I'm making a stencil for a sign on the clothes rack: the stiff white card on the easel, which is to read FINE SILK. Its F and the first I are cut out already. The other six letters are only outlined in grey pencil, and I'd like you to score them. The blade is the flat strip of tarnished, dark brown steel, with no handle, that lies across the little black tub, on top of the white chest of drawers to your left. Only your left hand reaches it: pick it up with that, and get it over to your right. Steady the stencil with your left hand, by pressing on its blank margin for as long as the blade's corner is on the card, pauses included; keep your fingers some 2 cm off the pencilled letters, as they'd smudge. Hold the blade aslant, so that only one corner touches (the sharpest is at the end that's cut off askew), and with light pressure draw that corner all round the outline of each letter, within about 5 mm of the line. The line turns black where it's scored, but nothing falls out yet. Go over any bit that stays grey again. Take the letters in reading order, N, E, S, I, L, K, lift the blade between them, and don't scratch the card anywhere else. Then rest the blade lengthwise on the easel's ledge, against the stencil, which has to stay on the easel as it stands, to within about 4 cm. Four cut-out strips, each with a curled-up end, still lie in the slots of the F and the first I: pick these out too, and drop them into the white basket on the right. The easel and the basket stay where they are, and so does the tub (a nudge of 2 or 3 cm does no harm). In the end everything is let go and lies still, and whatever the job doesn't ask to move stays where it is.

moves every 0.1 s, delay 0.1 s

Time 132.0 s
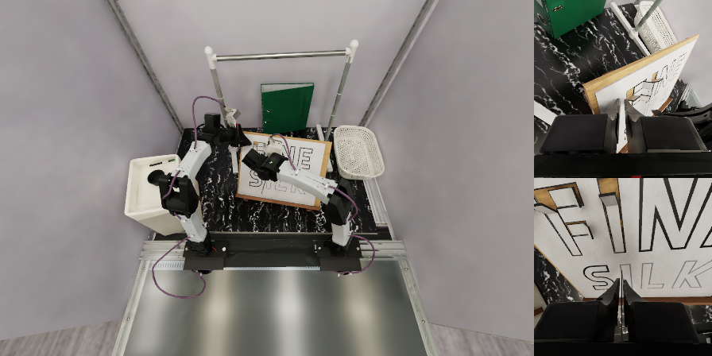C558 R499688384509568573597512477002 L475677415577543547564451441004

R494510512 L494507504500497504500
R496512510499503499498 L494507504500497504500
R497511509499503498498 L494507504500497504500
R498512510499503498498 L494507504500497504500
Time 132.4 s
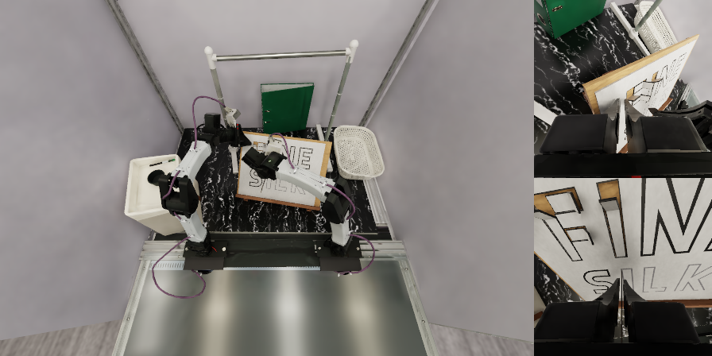C558 R499690386510568572596512475002 L475677415577543547564451441004

R501513510499503497498 L494507504500497504500
R500521498496501495498 L494507504500497504500
R497530488494498493498 L494507504500497504500
R496532484493497492498 L494507504500497504500
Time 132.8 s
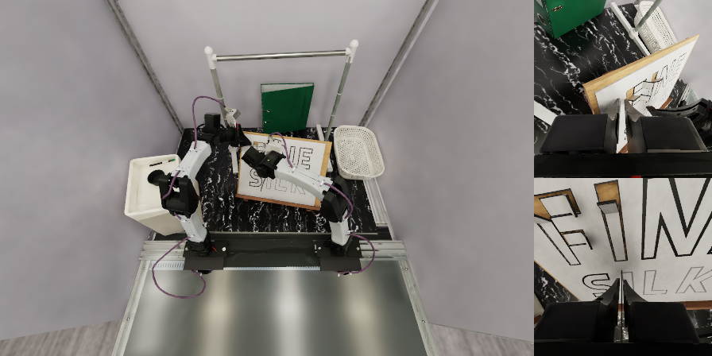C558 R499691387512569572596511474002 L475677415577543547564451441004

R497535483493497491498 L494507504500497504500
R498534484493497492498 L494507504500497504500
R499532486494498492498 L494508504500497504500
R499531486494498492498 L494508504500497504500
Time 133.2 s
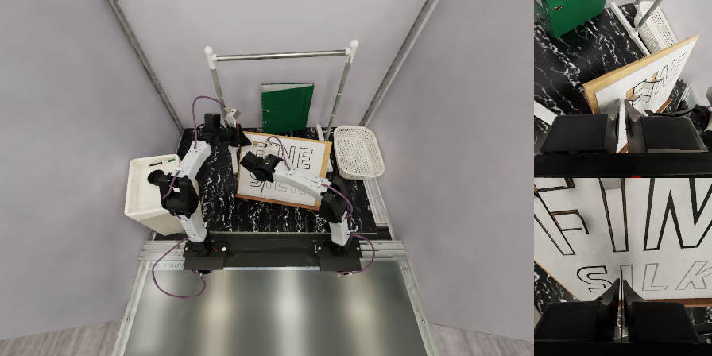C558 R498695384512570570597507477002 L475677415577543547564451441004

R499531487494498492498 L494507504500497504500
R499530487494498492498 L494507504500497504500
R499531486494498492498 L494507504500497504500
R499531485494498491498 L494507504500497504500
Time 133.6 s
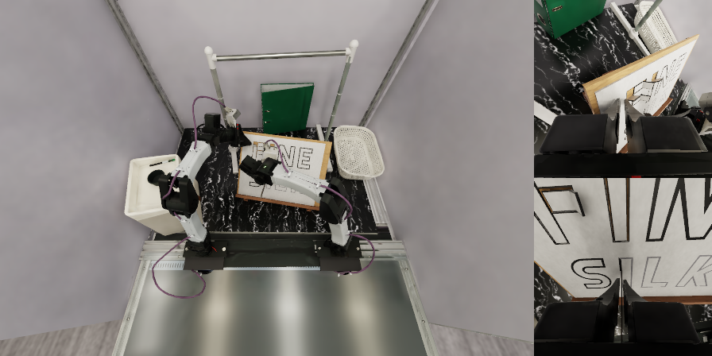C558 R497698381512571569598504479002 L475677415577543547564451441004

R500532484494498491498 L494507504500497504500
R500531485494498491498 L494507504500497504500
R501531485494498491498 L494507504500497504500
R500531485494498491498 L494507504500497504500
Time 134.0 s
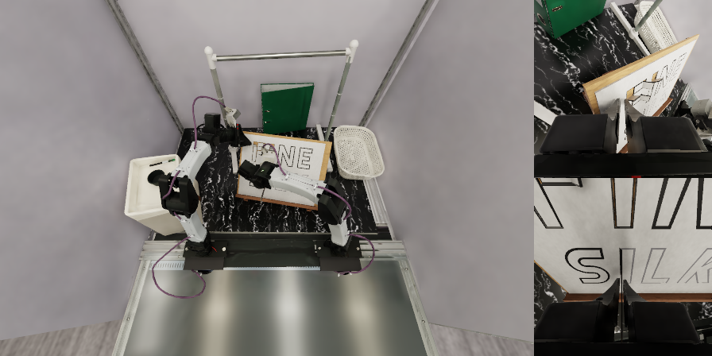C558 R496701377512572568598500482002 L475677415577543547564451441004

R500531484494498491498 L494507504500497504500
R501532484494497491498 L494507504500497504500
R501532484494498491498 L494507503500497504500
R502531484495498491498 L494507503500497504500
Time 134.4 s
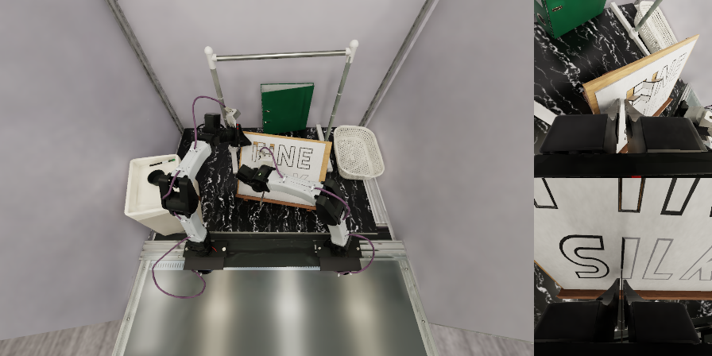C558 R495704374513573567599496485002 L475677415577543547564451441004

R501530485495498491498 L494507503500497504500
R502530485495498491498 L494507503500497504500
R502529485495498491498 L494507503500497504500
R509518495498501493498 L494506503500497504500
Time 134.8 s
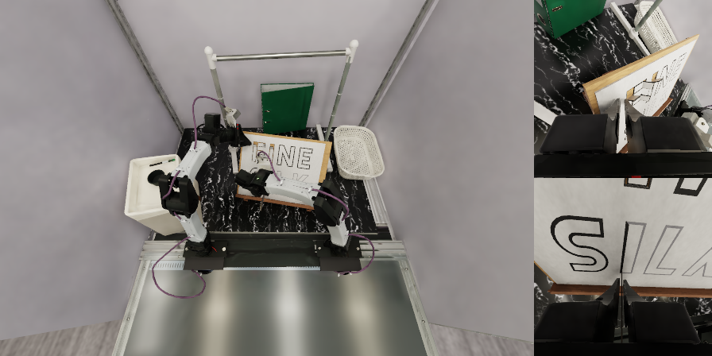C558 R495708371513574566599493488002 L475677415577543547564451441004

R515507504500504494498 L494507503500497504500
R518505505500504495498 L494506503500497504500
R521505502500504494498 L494506503500497504500
R525505501500504494498 L494506503500497504500
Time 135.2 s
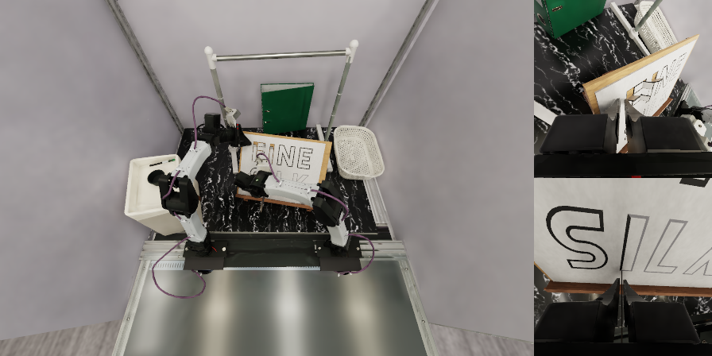C558 R495709370513574565599492489002 L475677415577543547564451441004

R527505501499504493498 L494506503500497504500
R524505501500504493498 L494506503500497504500
R521505502500504493498 L494506503500497504500
R513503497501501494498 L494506503500497504500
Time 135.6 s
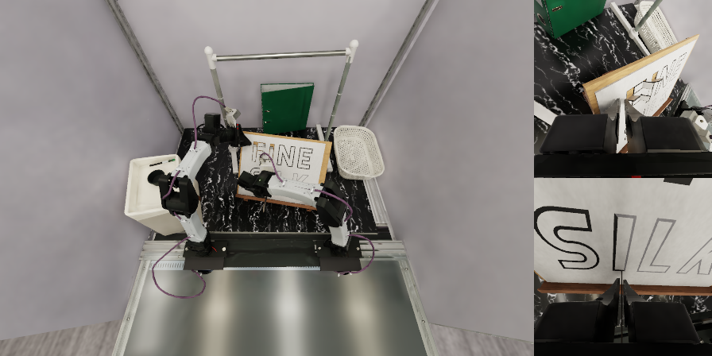C558 R498708370514575565599491488002 L475677415577543547564451441004

R506500494501500495498 L494506503500497504500
R505499494501500496498 L494506503500497504500
R505495492502499496498 L494506502500497504500
R504491489502498498498 L494506502500497504500
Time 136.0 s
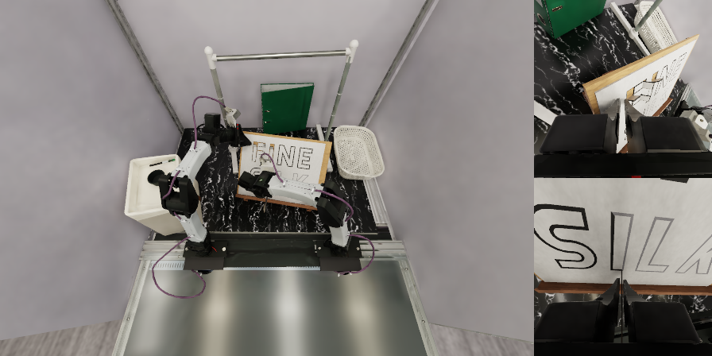C558 R499709369515575564599491488002 L475677415577543547564451441004

R503485492503499501498 L494506502500497504500
R503480498503500505498 L494506502500497504500
R504484501502500504498 L494506502500497504500
R504492501 L494505502500497504500
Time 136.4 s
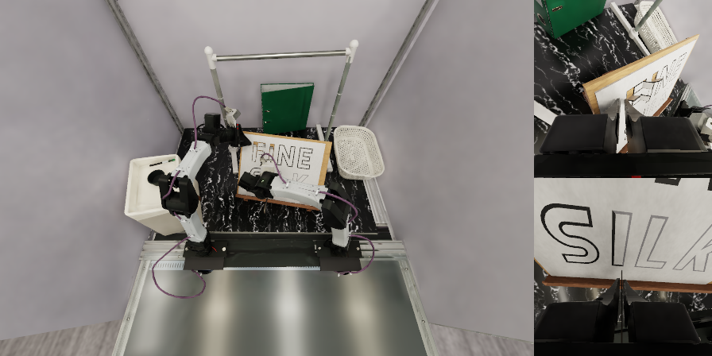C558 R498704367511574566599495490002 L475677415577543547564451441004

R503500500 L494505502500497504500
R503504500 L494505502500497504500
R502505499 L494505502500497504500
R502504499 L494505502500497504500
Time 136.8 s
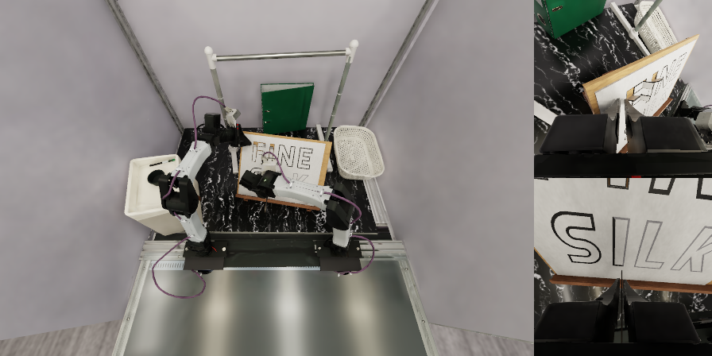C558 R498702368509574567599497490002 L475677415577543547564451441004

R502504499 L494505502500497504500
R502504499 L494505501500497504500
R502504499 L494505501500497504500
R501503499 L494505501500497504500
R501502500 L494505501500497504500
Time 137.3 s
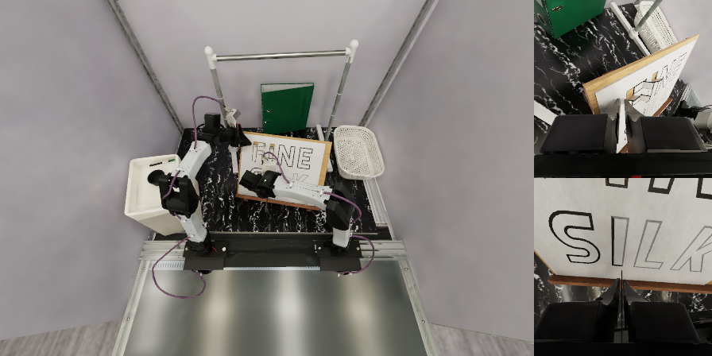C558 R499703368510574567599496490002 L475677415577543547564451441004

R501502500 L494505501500497504500
L494504501500497504500
R501502500 L494504501500497504500
R501502500 L494504501500497504500
L494504501500497504500
L494504501500497504500
L494504501500497504500
L494504500500497504500
L494504500500497504500
L494504500500497504500
L494504500500497504500
R498488509503504503498 L494504500500497504500
R496476519506507506498 L494503500500497504500
R494466530508510509498 L494503500500497504500
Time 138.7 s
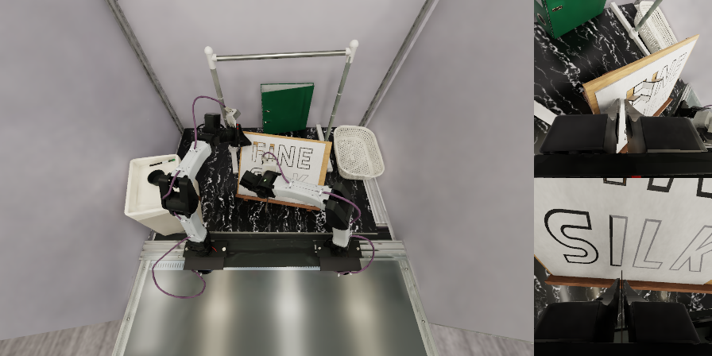C558 R499703368511574566599495489002 L475677415577543547564451441004

R493459537511512511498 L493503500500497504500
R495461540512513511498 L493503500500497504500
R497465541512514509498 L494503500500497504500
R498477527508509506498 L494503500500497504500
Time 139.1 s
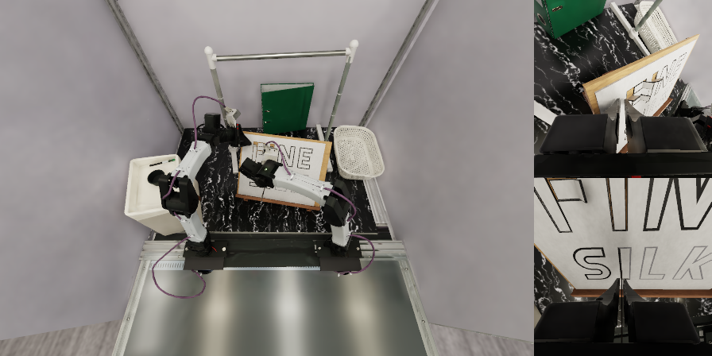C558 R497694378510571570598506480002 L475677415577543547564451441004

R499486514505504504498 L493503500500497504500
R503492504503501502498 L493503499500497504500
R503493502503499503498 L494503499500497504500
R503493503502499503498 L493503499500497504500
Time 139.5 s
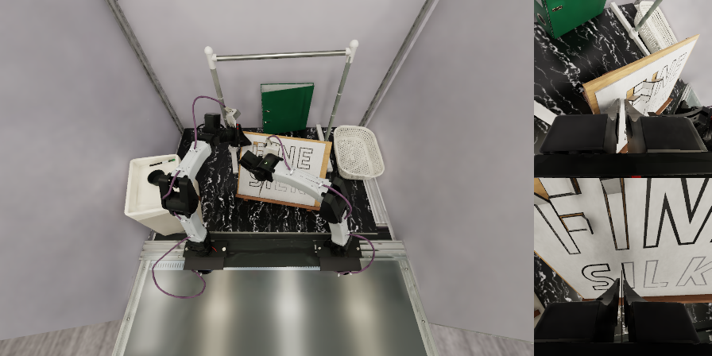C558 R497692383512570570596509475002 L475677415577543547564451441004

R502490503503499504498 L493503499500497504500
R499484504503498505498 L493503499500497504500
R499483503504498505498 L493503499500497504500
R499483502504498505498 L493503499500497504500
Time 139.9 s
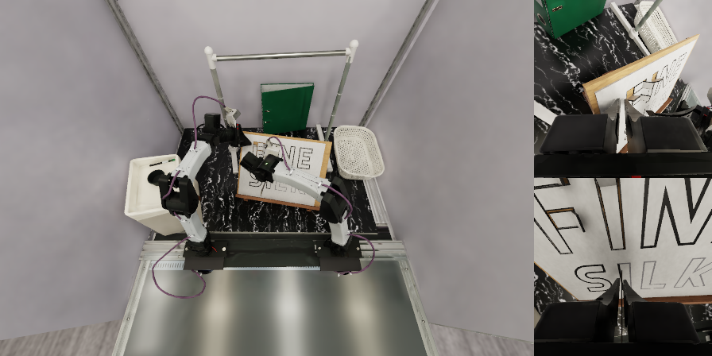C558 R498694383513571570597506475002 L475677415577543547564451441004

R498483501504498505498 L494503499500497504500
R497483501504499506498 L493502499500497504500
R497483502504499506498 L493502499500497504500
R496485507504501505498 L493502499500497504500
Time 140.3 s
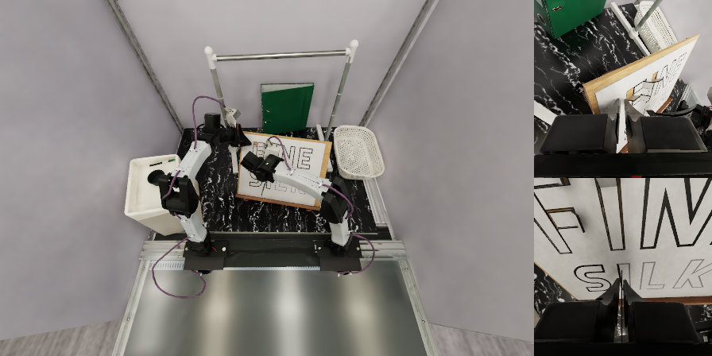C558 R499694383512571570597506477002 L475677415577543547564451441004

R495487512504503504498 L493502499500497504500
R495493513503503503498 L493502499500497504500
R495497513502503502498 L493502498500497504500
R497506510501503499498 L493502498500497504500
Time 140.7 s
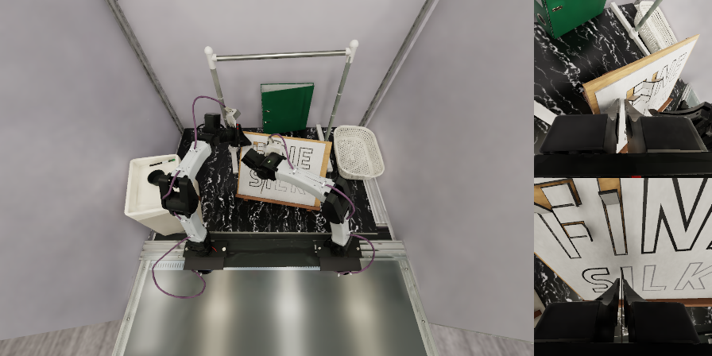C558 R498690385510569572596511476002 L475677415577543547564451441004

R498511510500503498498 L493502499500497504500
R499511510500503498498 L493502498500497504500
R501509510501504498498 L493502498500497504500
R507508506500503496498 L493502498500497504500
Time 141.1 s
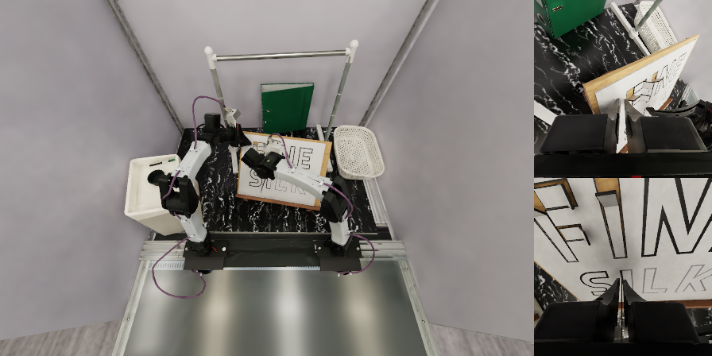C558 R499692386512570571596510475002 L475677415577543547564451441004

R514511502499504495498 L493502498500497504500
R518511501499504494498 L493502498500497504500
R523511500498505494498 L493502498500497504500
R526510499498505493498 L493502498500497504500
R528509500498506493498 L493502498500497504500
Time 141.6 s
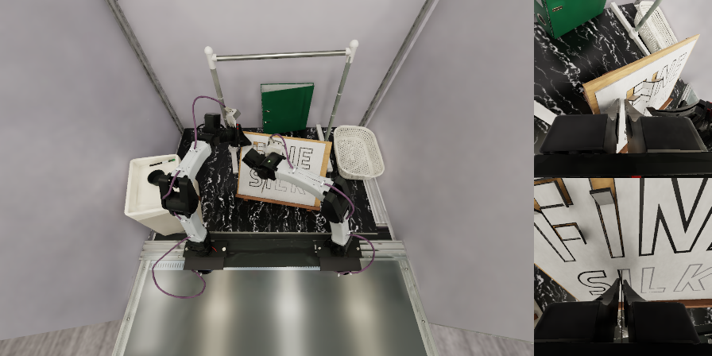C558 R500693386512570571596509474002 L475677415577543547564451441004

R518517496496503493498 L493502498500497504500
R507525491494500492498 L493502498500497504500
R504527489494499491498 L493502498500497504500
R503530487494498490498 L493502498500497504500
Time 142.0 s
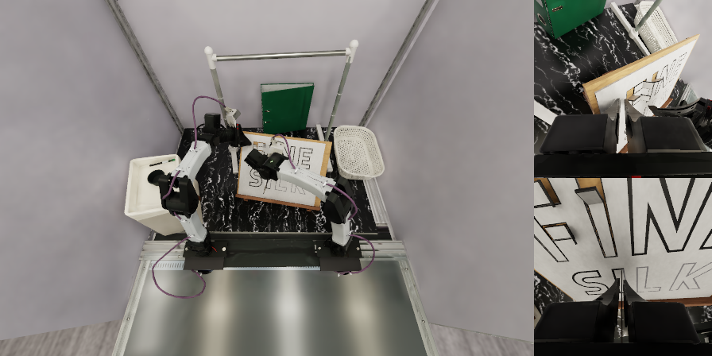C558 R502693385513570570596509474002 L475677415577543547564451441004

R504532485493498490498 L493502498500497504500
R504533485493498489498 L493502498500497504500
R504531486494498490498 L493502498500497504500
R504531486494498490498 L493502498500497504500
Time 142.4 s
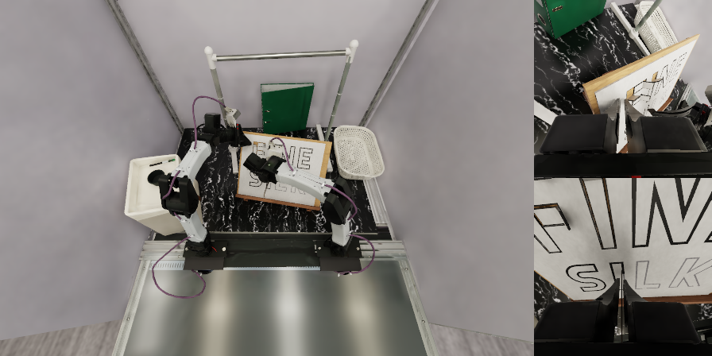C558 R501696382513572569597505476002 L475677415577543547564451441004

R504531485494498490498 L493502498500497504500
R504530486494498490498 L493502498500497504500
R504529487494498490498 L493502498500497504500
R504529487494498490498 L493502498500497504500
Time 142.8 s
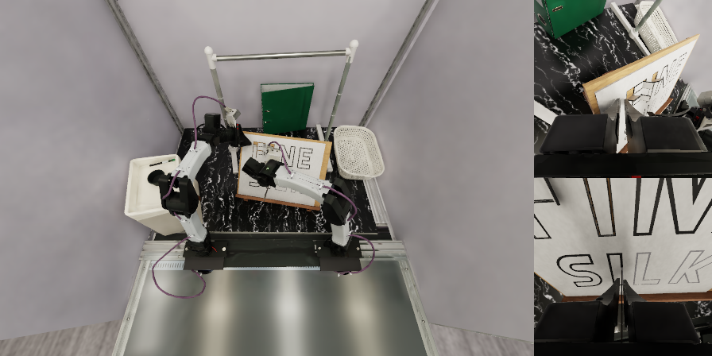C558 R501699378514573567598501479002 L475677415577543547564451441004

R503530486494498490498 L493502498500497504500
R503530486494498490498 L493502498500497504500
R503531485494498489498 L493502498500497504500
R503530486494498490498 L493502498500497504500
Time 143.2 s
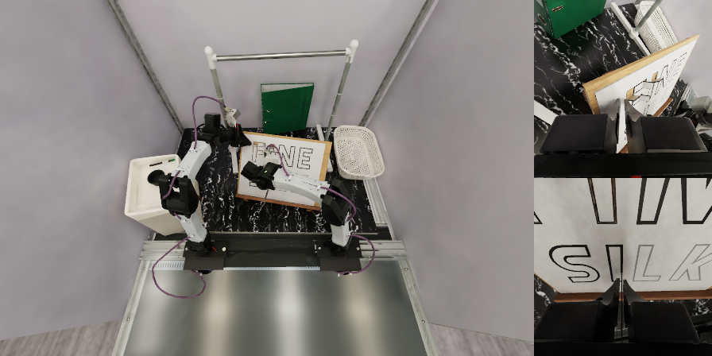C558 R500702376514574566598498481002 L475677415577543547564451441004

R504530486495498490498 L493502498500497504500
R504529486495498490498 L493502498500497504500
R504529486495498490498 L493502498500497504500
R503528487495498490498 L493502498500497504500
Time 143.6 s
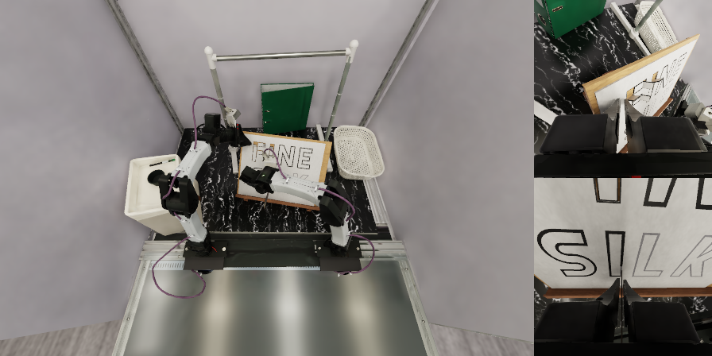C558 R500705372515575565599494484002 L475677415577543548564451441004

R503528487495498490498 L493502498500497504500
R504528486495498490498 L493502498500497504500
R505526488496498491498 L493502498500497504500
R506524489496499491498 L493502498500497504500
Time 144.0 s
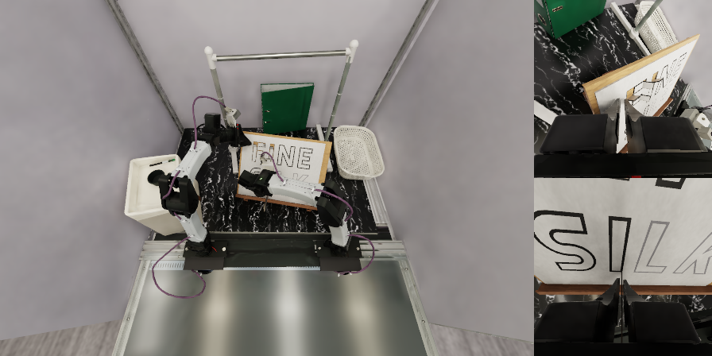C558 R499708369516575564599490487002 L475677415577543548564451441004

R504512493498499495498 L493502498500497504500
R501501496500500498498 L493501498500497504500
R501497492500499499498 L493502498500497504500
R501493488501498500498 L493502498500497504500
R501486494502498503498 L493502498500497504500
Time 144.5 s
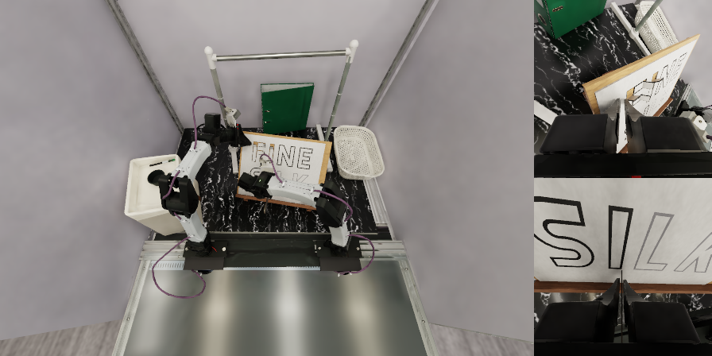C558 R499709368516575564599489488002 L475677415577543548564451441004

R501478500504499507498 L493501498500497504500
R499480504504500506498 L493502498500497504500
R499487504503500504498 L493502498500497504500
R499496502 L493502498500497503500
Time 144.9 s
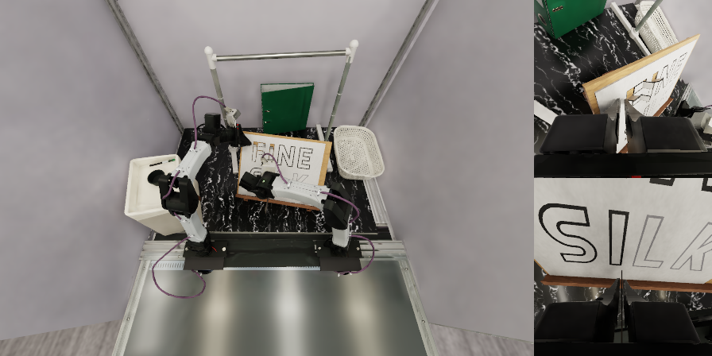C558 R499704367511574566599494490002 L475677415577543548564451441004

L493502498500497503500
L493502498500497504500
L493502498500497504500
L493502498500497503500
L493502498500497503500
R505489508502503504498 L493502498500497503500
R511477516504505508498 L493502498500497504500
R513462525507507512498 L493502498500497503500
R513449530510507516498 L493502498500497503500
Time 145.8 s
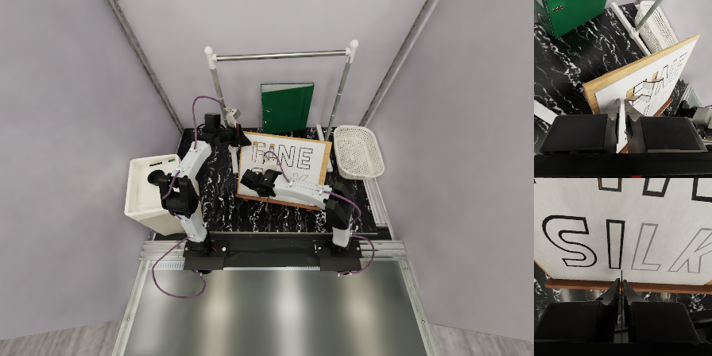C558 R501702370511574567599497487002 L475677415577543548564451441004

R511448532511507516498 L493502498500497503500
R509451534511507516498 L493502498500497503500
R506473523506505509498 L493502498500497503500
R505495509502502503498 L493502498500497503500
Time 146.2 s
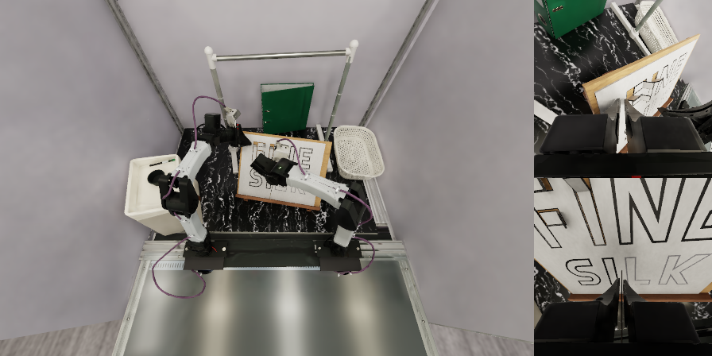C558 R507689380508569572597512478002 L475677415577543548564451441004

R502504500 L493502498500497503500
R501506498499498501498 L493502498500497503500
R501504498499498501498 L493502498500497503500
R501501499499498503498 L493502498500497503500
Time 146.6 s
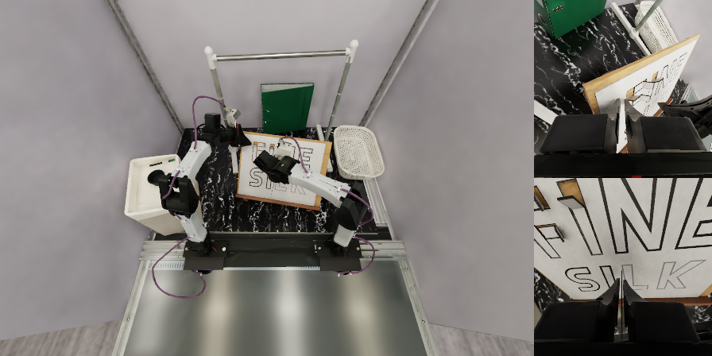C558 R509690382510568572596512476002 L475677415577543548564451441004

R500498499500497503498 L493502498500497503500
R501498499500497502498 L493502498500497503500
R499498499500497502498 L493502498500497503500
R498498499 L493502498500497503500
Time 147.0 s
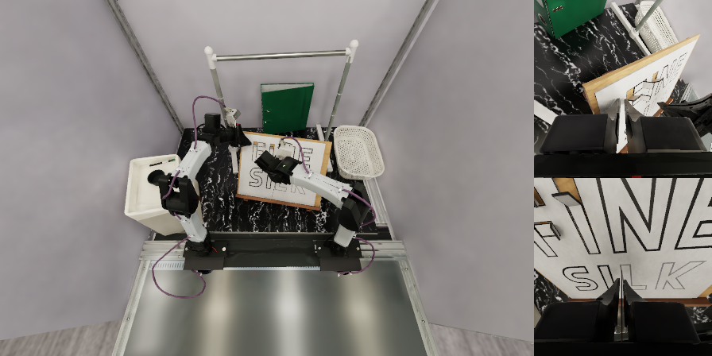C558 R510690382508569572597512478002 L475677415577543548564451441004

R498499499 L493502498500497503500
R498499498 L493502498500497503500
R497499505500501501498 L493502498500497503500
R495499511500503500498 L493502498500497503500
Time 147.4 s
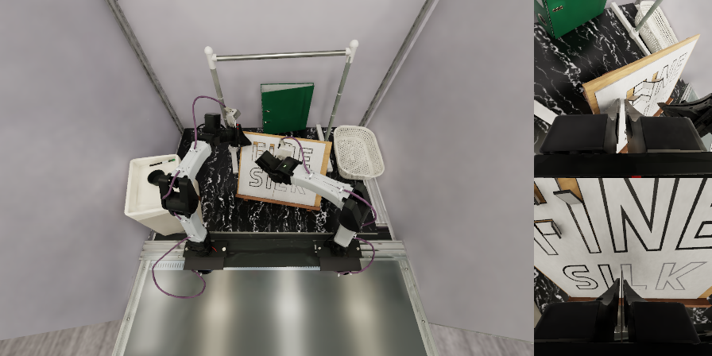C558 R509690381507569572597512479002 L475677415577543548564451441004

R496502513500504500498 L494502498500497503500
R496504513500504499498 L493502499500497503500
R499510509498503498498 L493502499500497503500
R500510508498503498498 L493502499500497503500
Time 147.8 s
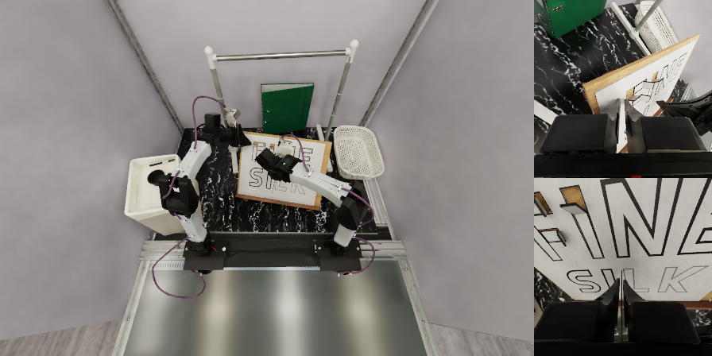C558 R509690384508569572597513478002 L475677415577543548564451441004

R501509508499504497498 L494502499500497503500
R502508508500504497498 L493502499500497503500
R500517498496501495498 L493502499500497503500
R499528488493499493498 L493502499500497503500
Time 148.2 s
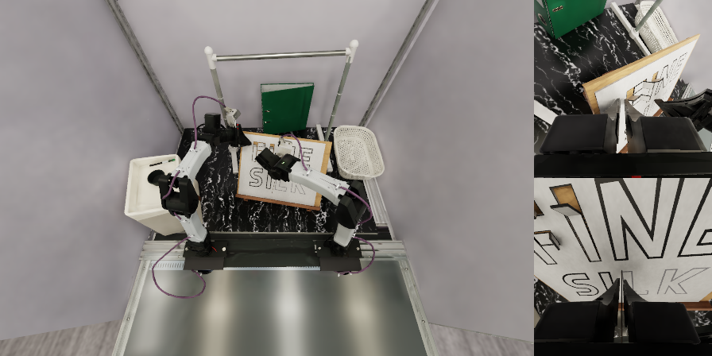C558 R510691385509569571597511476002 L475677415577543548564451441004

R498531485492498492498 L493502499500497503500
R499534483492498491498 L493502499500497503500
R499535483492498491498 L493502499500497503500
R501533484492498491498 L493503499500497503500
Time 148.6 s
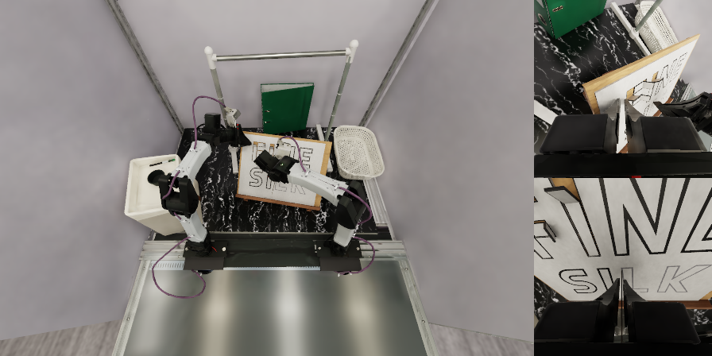C558 R509694383509570570597509478002 L475677415577543548564451441004

R501532485493498491498 L493503499500497503500
R502532485493498491498 L493503499500497503500
R502532484493498491498 L494503499500497503500
R502531484493498491498 L494503499500497503500
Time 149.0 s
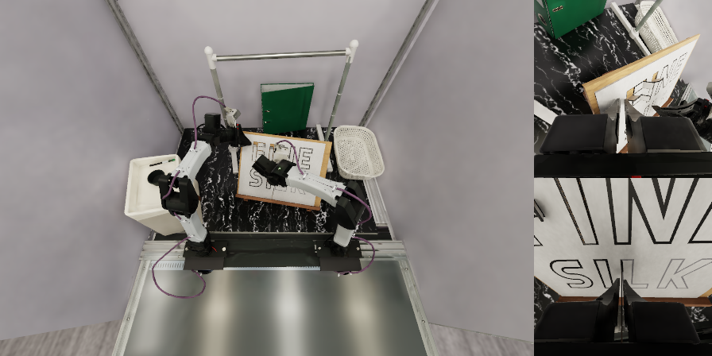C558 R508697379509572569598505481002 L475677415577543548564451441004

R502530485493499491498 L493503499500497503500
R503530485493499491498 L493503499500497503500
R502530485493498491498 L493503499500497503500
R503531484493498491498 L494503500500497503500
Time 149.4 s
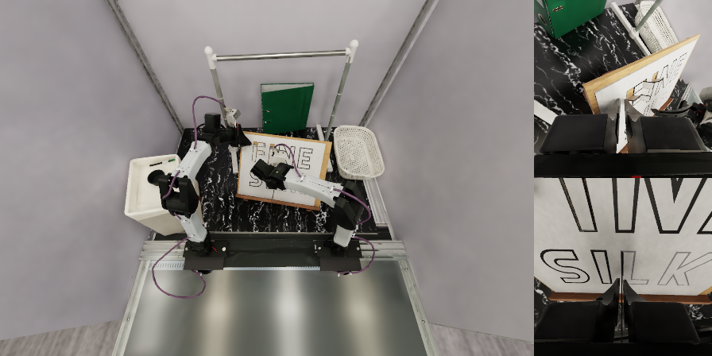C558 R507700376509573568599502484002 L475677415577543548564451441004

R503531484493498491498 L494503499500497503500
R502530484493498491498 L494503499500497503500
R502530484494498491498 L493503499500497503500
R502530484494498491498 L494503499500497503500
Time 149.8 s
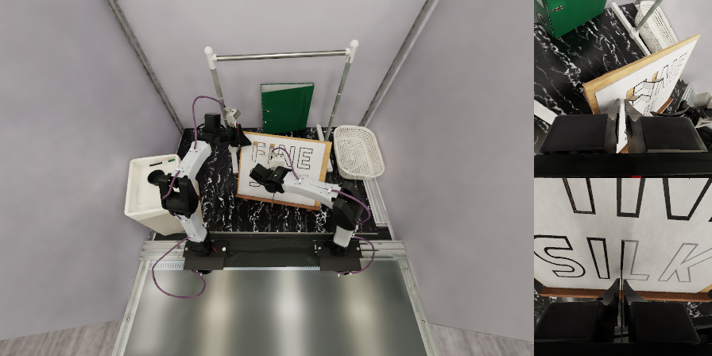C558 R507704373510574566599498487002 L475677415577543548564451441004

R503530484494498490498 L494503499500497503500
R502529485494498491498 L494503500500497503500
R503528485494498491498 L494503500500497503500
R504528485494498491498 L493503500500497503500
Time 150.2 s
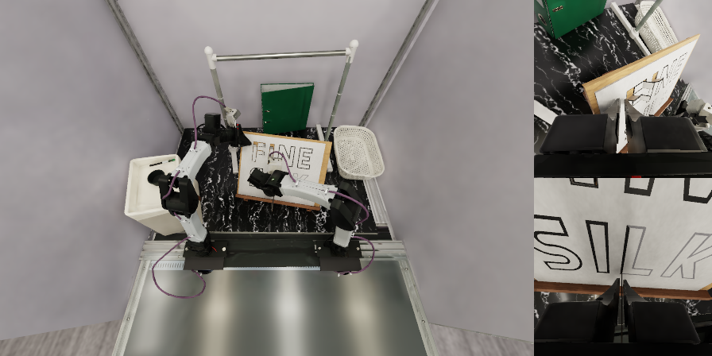C558 R506707370510575565599495491002 L475677415577543548564451441004

R510518493497501492498 L494503500500497503500
R515508503500504494498 L494503500500497503500
R520506503500505495498 L494503500500497503500
R524506501500505494498 L494503500500497503500
